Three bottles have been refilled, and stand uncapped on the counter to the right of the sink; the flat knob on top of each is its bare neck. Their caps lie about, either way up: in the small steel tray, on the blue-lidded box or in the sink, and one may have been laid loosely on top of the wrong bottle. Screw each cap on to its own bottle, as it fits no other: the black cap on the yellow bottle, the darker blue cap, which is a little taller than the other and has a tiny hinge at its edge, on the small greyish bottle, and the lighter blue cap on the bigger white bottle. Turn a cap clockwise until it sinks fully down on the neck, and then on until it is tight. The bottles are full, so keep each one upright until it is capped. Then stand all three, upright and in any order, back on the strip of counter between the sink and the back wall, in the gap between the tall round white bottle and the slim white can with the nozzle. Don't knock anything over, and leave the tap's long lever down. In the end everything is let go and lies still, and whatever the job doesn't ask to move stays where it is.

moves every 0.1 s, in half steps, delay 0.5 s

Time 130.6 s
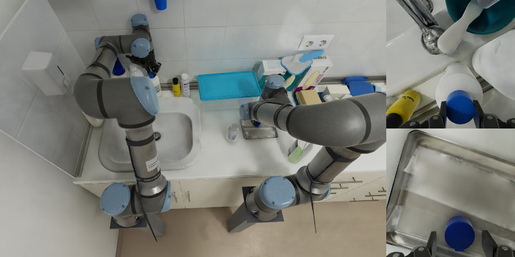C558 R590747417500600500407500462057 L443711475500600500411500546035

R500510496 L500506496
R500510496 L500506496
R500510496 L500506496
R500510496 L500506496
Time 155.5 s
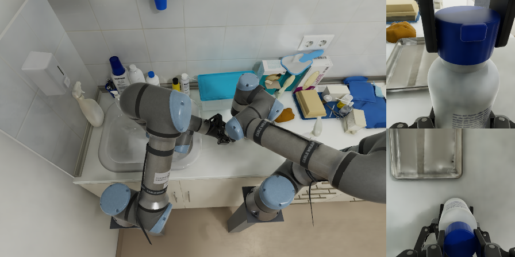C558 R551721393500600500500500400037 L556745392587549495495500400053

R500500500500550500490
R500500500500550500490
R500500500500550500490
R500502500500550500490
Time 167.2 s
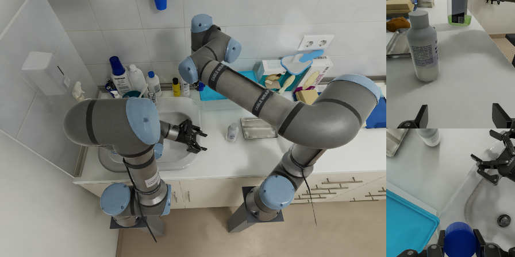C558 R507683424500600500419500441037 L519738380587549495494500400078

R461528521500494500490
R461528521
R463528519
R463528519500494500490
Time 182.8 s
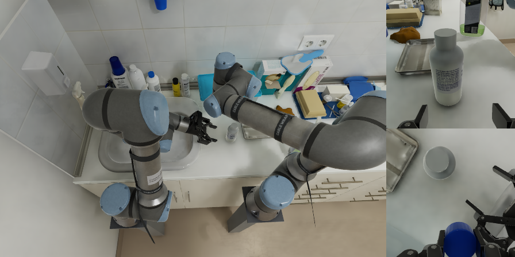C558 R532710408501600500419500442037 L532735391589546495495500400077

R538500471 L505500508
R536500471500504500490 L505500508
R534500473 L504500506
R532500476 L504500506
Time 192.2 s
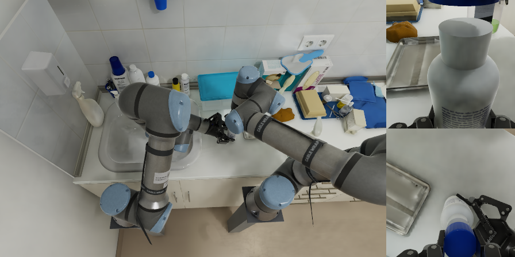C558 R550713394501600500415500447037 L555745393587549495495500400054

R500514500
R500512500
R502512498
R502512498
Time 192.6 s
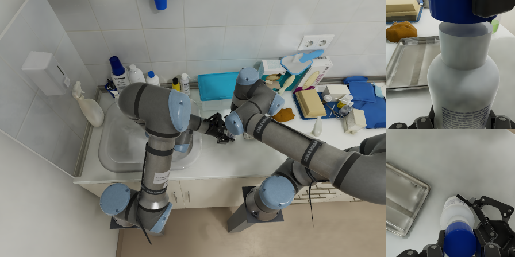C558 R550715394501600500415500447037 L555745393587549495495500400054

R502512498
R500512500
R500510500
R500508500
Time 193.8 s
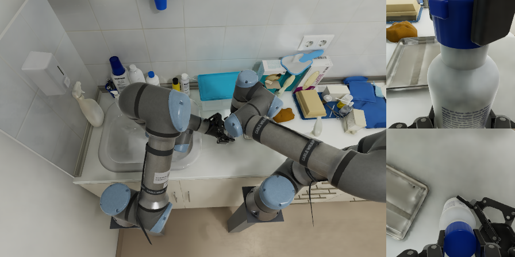C558 R550718394501600500415500447037 L555745393587549495495500400054

hold
hold
hold
hold
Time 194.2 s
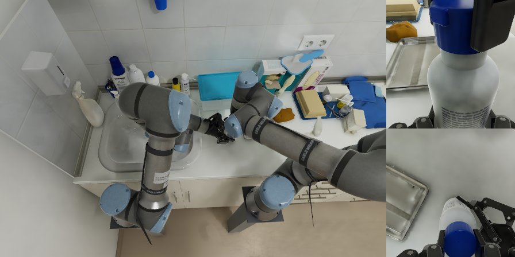C558 R550719394501600500415500447037 L555745393587549495495500400054

hold
hold
hold
hold
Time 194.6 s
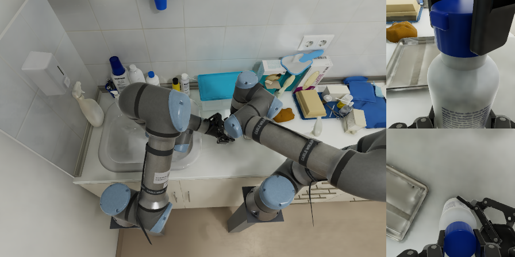C558 R551720394501600500415501447037 L555745393587549495495500400054

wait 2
R498506500
R498506500
R498506500
R498506500
R498504500
R498504500
R498504500500502502490
hold
R500504500500508502490
R500502500500512502490
R500502500500518500490
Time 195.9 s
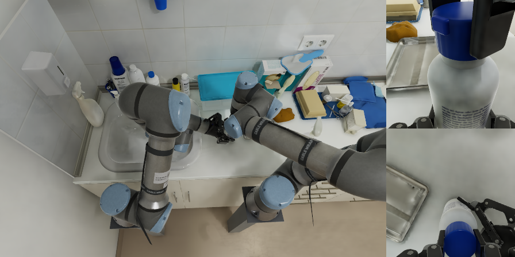C558 R551720394501600500415501447037 L555745393587549495495500400054

R500502500500524500490
R500502500500532500490
R500502500500538500490
R500504502500544500490
R500504502500546500490
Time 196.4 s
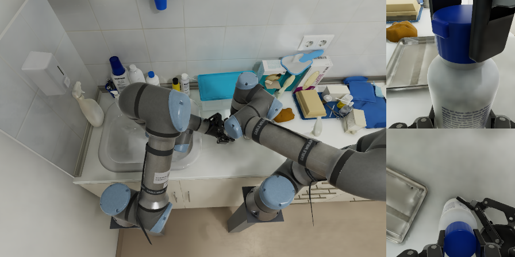C558 R551721394500600500413500450037 L555745393587549495495500400054

R500504502500548500490
R500502502500550500490
R500502500500550500490
R498502500500550500490
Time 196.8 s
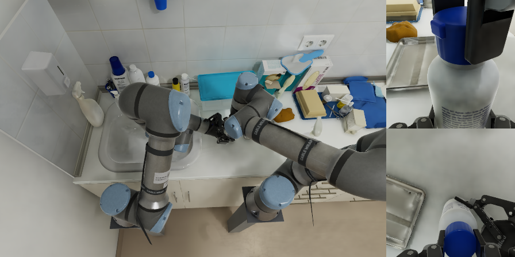C558 R551721394500600500407500462037 L555745393587549495495500400054

R498502500500550500490
R498502500500550500490
R498504500500550500490
R498504500500550500490
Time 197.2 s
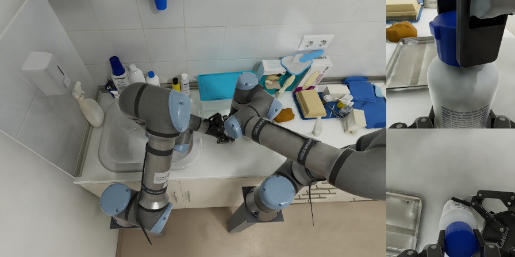C558 R551721394500600500402500482037 L555745393587549495495500400054

R498504500500550500490
R500504500500550500490
R500504500500550500490
R500502500500550500490
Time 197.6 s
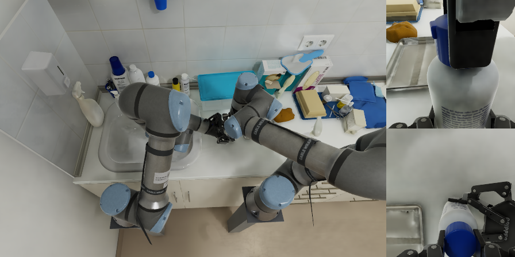C558 R551721394500600499400500503037 L555745393587549495495500400054

R500502500500550500490
R500502500500550500490
R500502500500550500490
R500502500500550500490
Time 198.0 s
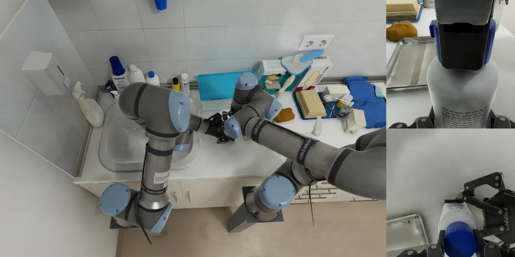C558 R550722394500600500403500523037 L555745393587549495495500400054

R500502500500550500490
R500502500500550500490
R500502500500550500490
R500500500500550500490
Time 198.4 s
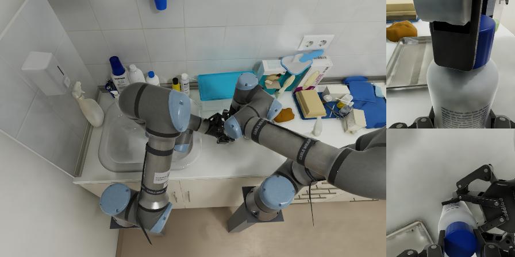C558 R550722394500600500410500543037 L555745393587549495495500400054

R500500498500550500490
R500500498500550500490
R500500498500550500490
R500500498500550500490
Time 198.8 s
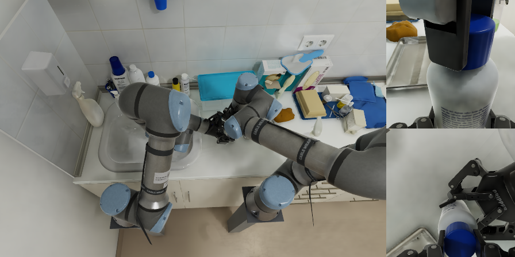C558 R550722394500600500421500561037 L555745393587549495495500400054

R500502500500550500490
R500502500500550500490
R500500500500500500490
R500500500500500500490
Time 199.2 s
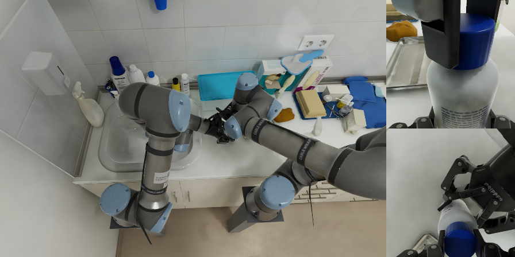C558 R550722394500600500435500576037 L555745393587549495495500400054

R500498500500492500490
R500496498
R500494498
R500492498
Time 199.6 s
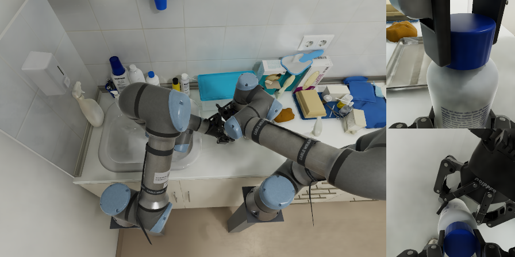C558 R550722394500600500451500587037 L555745393587549495495500400054

R500492498
R500492500
R498494500
R498494500 L498504502
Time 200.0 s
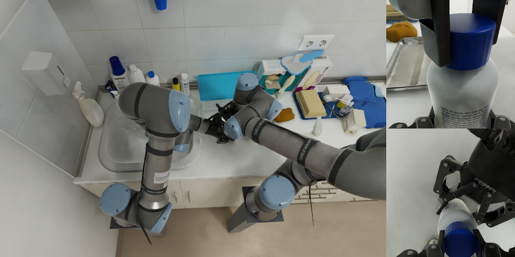C558 R551722394500600500448500586037 L555745393587549495495500400054

R498496500 L498504502
R498496500 L498506502
R498496500500502500490 L498506502
R498496500500506500490 L498506502
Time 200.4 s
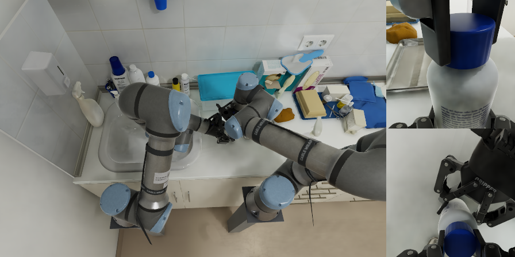C558 R551721394500600500448500586037 L555744393587548495494500400054

R498494500500510500490 L498506502
R498494500500512500490 L498506502
R496494500500512500490 L498506502
R496494500500512500490 L498506502
R496494500500514500490 L498506500
R496494502500516500490 L498506500
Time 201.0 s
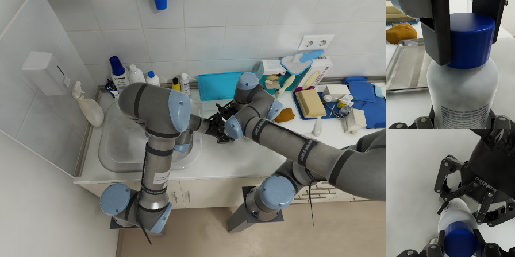C558 R551721394500600500449500586037 L555744393587548495494500400054

R496494502500514500490 L498506500
R496494502500510502490 L498506500
R496494502500506502490 L498506500
R496496502 L498506500
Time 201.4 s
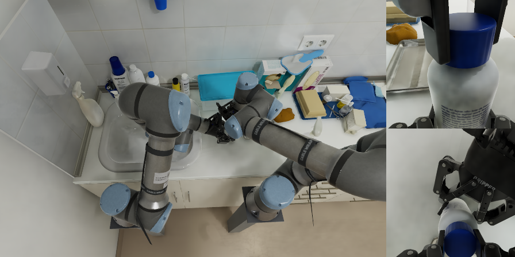C558 R551721394501600500454501589037 L555744393588548495494500400054

R496496502 L498506500
R496496502 L498508500
R498496502 L498508500
R498496502 L498508500
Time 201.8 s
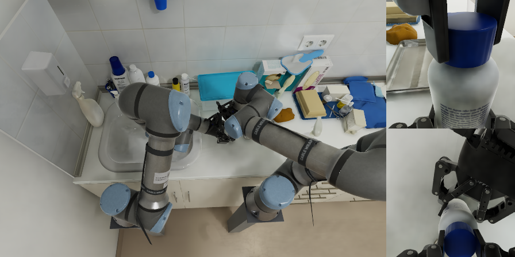C558 R551721394501600499459501591037 L555744393588548495494501400054

L498508500498500502524
L498508500498500502524
L498510500498500502524
L496510500498500502524
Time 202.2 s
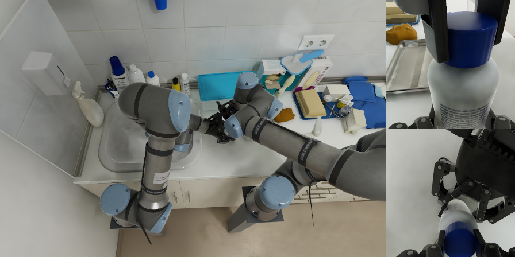C558 R551721394500600499459501591037 L555744393588548495494501400054

L496510500498500502523
R504506496 L498506500498500500507
R504506496 L498506500
R504506496 L498504500
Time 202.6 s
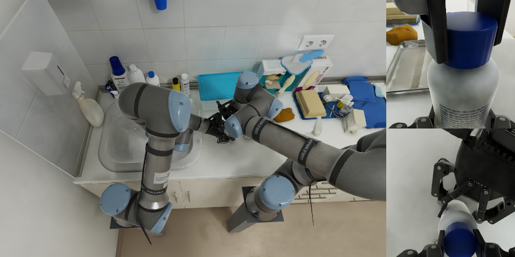C558 R551720394500600499459501591037 L555743393588548495494501400054

R504506496
R502504498
hold
hold
